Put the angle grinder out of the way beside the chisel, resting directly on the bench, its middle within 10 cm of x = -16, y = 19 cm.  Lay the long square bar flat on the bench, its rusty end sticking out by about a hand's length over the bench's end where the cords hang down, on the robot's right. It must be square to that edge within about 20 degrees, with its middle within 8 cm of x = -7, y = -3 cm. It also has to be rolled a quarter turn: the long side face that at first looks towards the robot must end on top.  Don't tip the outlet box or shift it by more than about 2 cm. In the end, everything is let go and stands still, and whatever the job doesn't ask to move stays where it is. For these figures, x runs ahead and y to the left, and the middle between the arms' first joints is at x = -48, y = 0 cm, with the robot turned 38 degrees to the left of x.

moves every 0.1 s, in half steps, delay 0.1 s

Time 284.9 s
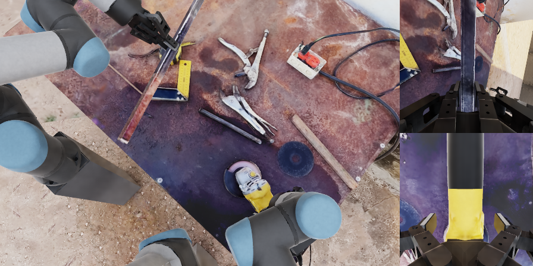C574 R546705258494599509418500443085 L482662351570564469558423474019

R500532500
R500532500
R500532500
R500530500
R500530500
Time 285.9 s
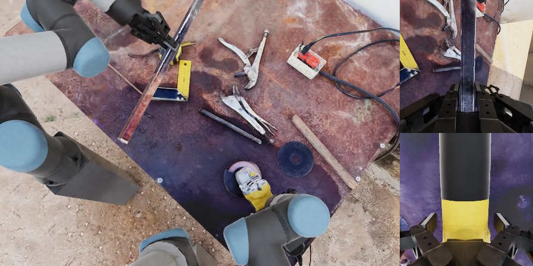C574 R546716258494599509418500443075 L482662351570564469558423474019

R500500500500500500479
R500500500500500500486
R500500500500500500486
R500500500500500500486
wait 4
R500484500
R500466500
R501440502
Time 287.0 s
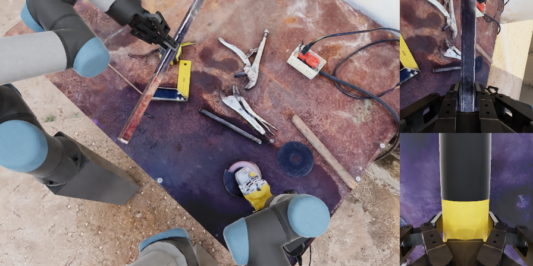C574 R546715258494599509418500443060 L482662351570564469558423474019

R504424502
R505420503
R507422502
R508450503
R508474503
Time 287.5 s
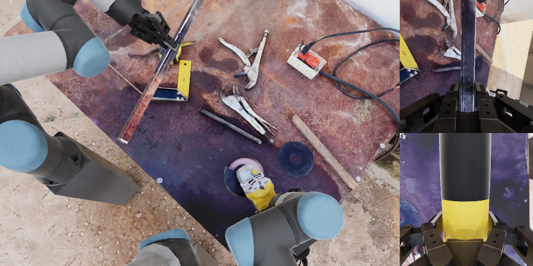C574 R545701257493599508418499443060 L482662351570564469558423474019

R507494505
R505492503
R505492503
R505492503
R505496503
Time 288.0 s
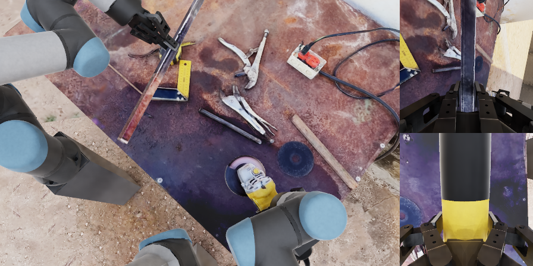C574 R546699257493599509418499443060 L482662351570564469558423474019

R504496502
hold
R498498507499498498490
R490498525497494500490
R478496551496488498490
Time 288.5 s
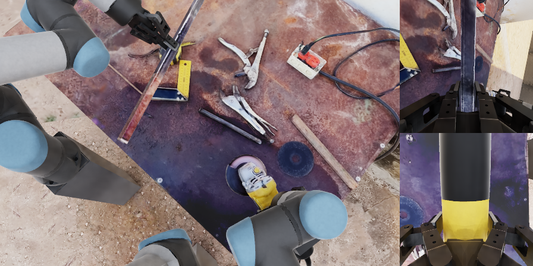C574 R546699258494599508418500443060 L482662351570564469558423474019

R464496577496482498490
R447498597495478497490
R427502611495474497490
R410504619493474495490
R393508620495472494490
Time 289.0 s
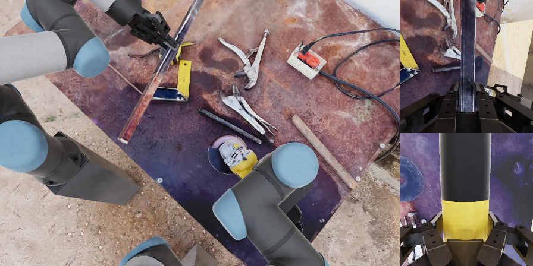C574 R535699278495600504428499431060 L482662351570564469558423474019

R383512612495474494490
R378516601498474494490
R385516581499480496490
R404514560499484496490
R437508537500490497490
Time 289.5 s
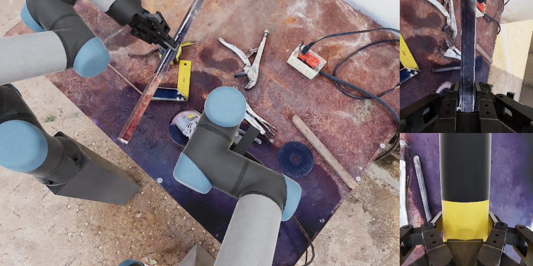C574 R509701300499600500443500418060 L482662351570564469558423474019

R472504517
R494500505
hold
hold
hold
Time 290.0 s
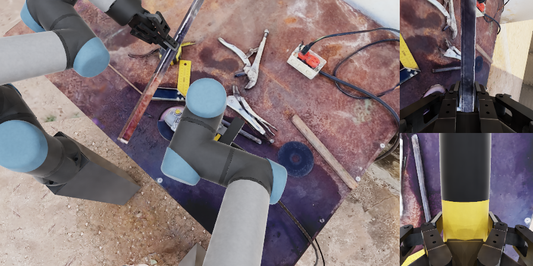C574 R503702304500600500445500416060 L482662351570564469558423474019

hold
hold
R500512500
R500522500
R500532497
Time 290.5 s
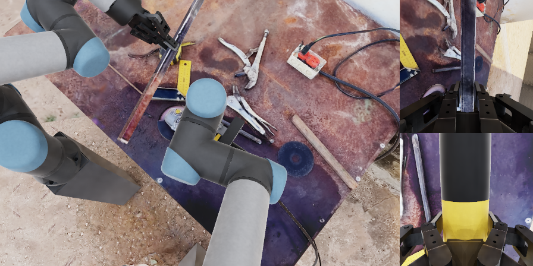C574 R503703304500600501445500416060 L482662351570564469558423474019

R500532497
R499534496
R499534496
R499534496
R499532496
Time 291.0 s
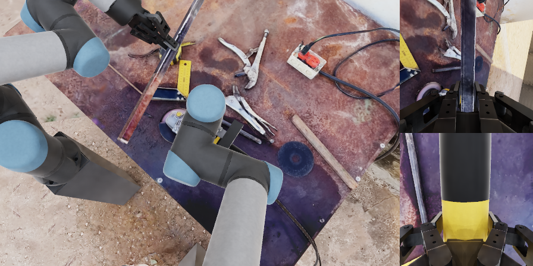C574 R504710304500600501445501416060 L482662351570564468558423474019

R499526496
R498520494
R498512494498500501525
R498508494498500501525
R498504494498500501525
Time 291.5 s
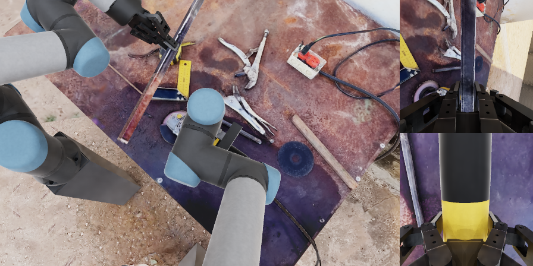C574 R503714304500600501445501416065 L482662351570564468558423474019

R499504493497500500515
R499472493
R499438496
R500398506500506503500
R499386514498512507500
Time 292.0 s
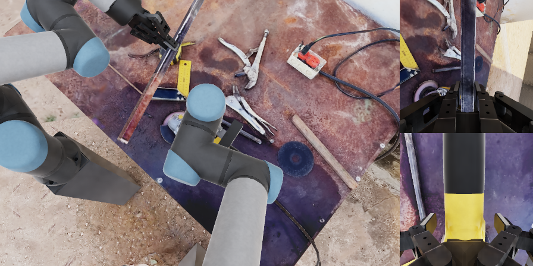C574 R503707304500600500445500416085 L482662351570564468558423474019

R501398531496524514500
R503418546495532518500
R503444553493538519500
R503454553491540521500
R502464551493540522500
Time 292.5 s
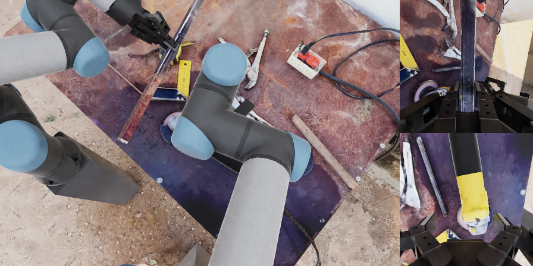C574 R504687313489599499429491430085 L482662351570564468558423474019

R503464553493540522500
R503464553493538522460
R505464554491538521460
R502464554493538522460
R502464554493538522475
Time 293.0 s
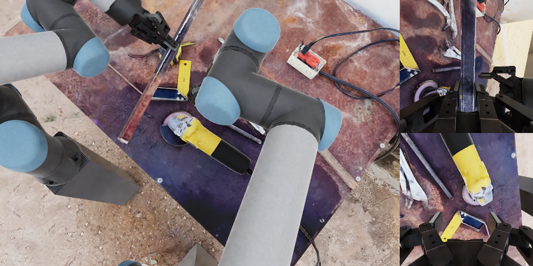C574 R504677326472596500414475455059 L482662351570564468558423474019

R500464555493538522490
R499464557491540521500
R496464556491540521500
R495464558493540522500
R493464559493538522500
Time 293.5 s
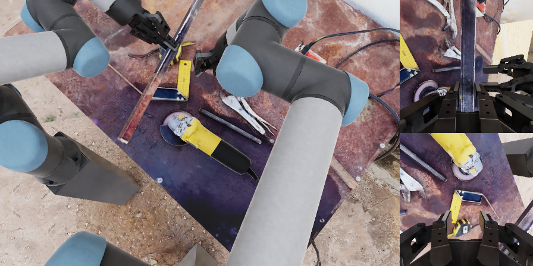C574 R504668339458590507410459483042 L482662351570564468558423474019

R492464560493538522500
R490464562491538521500
R489464563491538521500
R486464563493538522500
R484466564493538522500
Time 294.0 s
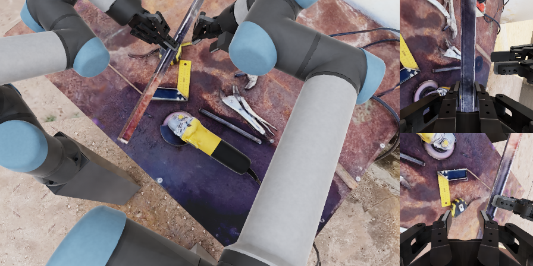C574 R502659353447583517417445511042 L482662351570564468558423474019

R486470557493536519500
R488472553493532517500
R492486528496518511500
R495496512497506505500
R499506498
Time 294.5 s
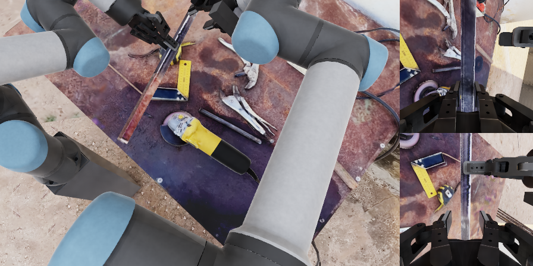C574 R499652364442577527430436531042 L482662351570564468558423474019

R500506500
R500506500
R500506500
R499504498
hold
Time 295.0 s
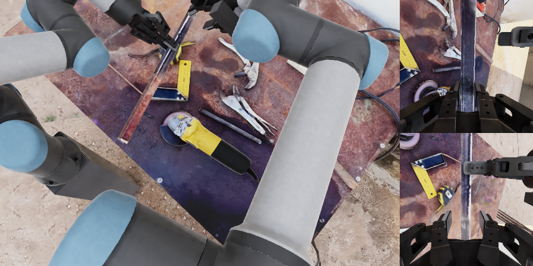C574 R499652364442577526430436531042 L482662351570564468558423474019

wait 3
L512486495
L522472489
L534460484
L537456484
L532462488
L526468490
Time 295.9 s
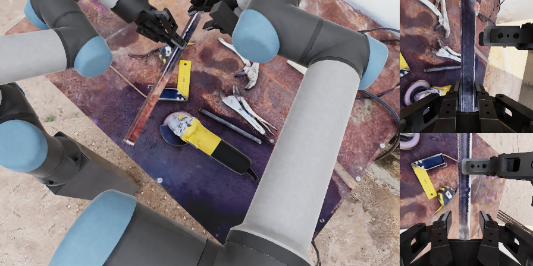C574 R499652364442577526430436531042 L488656348570564468558423474019

L512484495
L506492498
hold
hold
hold
R500500500500500500460
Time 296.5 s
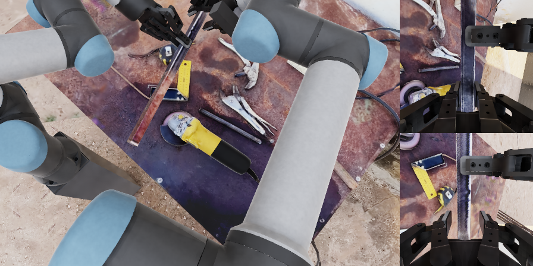C574 R499652364442577526430436531042 L490653347570564468558423474019

R500500500500500500460
R500500500500500500460
R500500500500500500476
R500500500501500502481
R500500500501500502481
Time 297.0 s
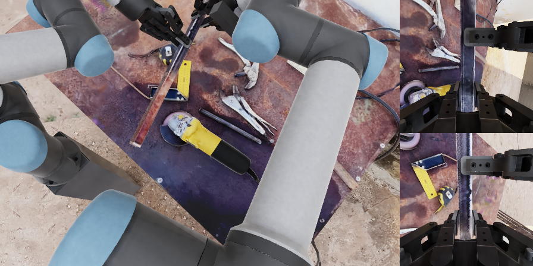C574 R499653364442577526430436531019 L490653347570564468558423474019

R500500500500500500481
hold
hold
hold
hold
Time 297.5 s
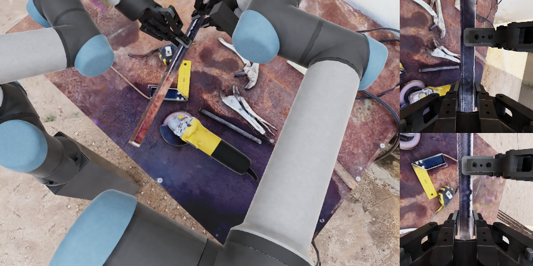C574 R499653364442577526430436531019 L490653347570564468559423474019

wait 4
L500498500500500500531
L500498500500500500531
L500498500500500500531
L500500500500500500523
L482484507500500500511
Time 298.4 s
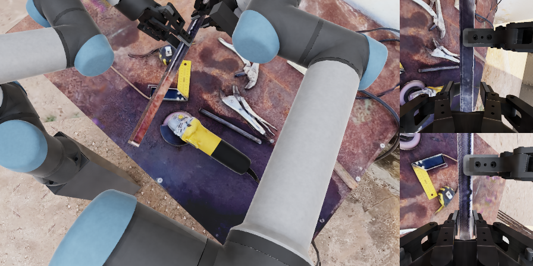C574 R499653364441577526430436531019 L490653347570564469559423474045

L463468516
L441446527
L431438531
L434440531
L443450526
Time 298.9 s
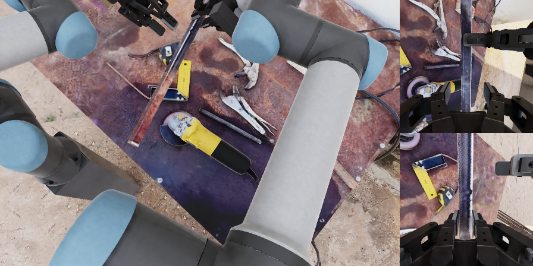C574 R499653364441577526430436531019 L480643352570564469558423474050

L468474515
L486490505
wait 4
R503500497
R511502488503498497490
R523504475506494492490
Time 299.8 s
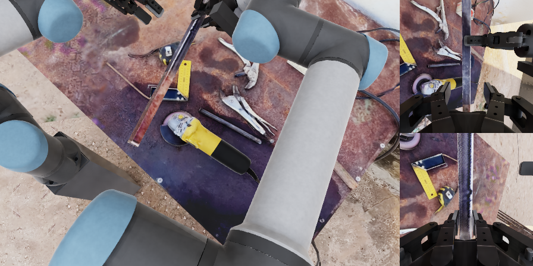C574 R499653364442577526430436531019 L475638354570564469558423474050

R537508457509490486490
R549510444511486482490
R557514429513484478490
R564518415515480474490
R568524401515478471490
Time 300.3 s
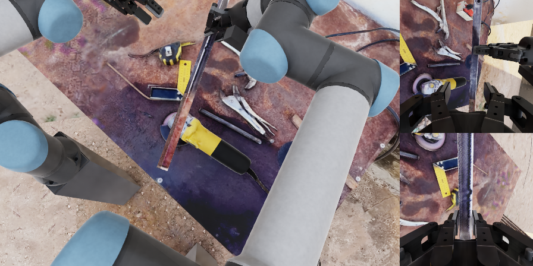C574 R508655353449581527420443519019 L475638354570564469558423474050

R570528391515474471490
R569532381513472470490
R567538373511468467490
R562542364509466465490
R557548358507464465490
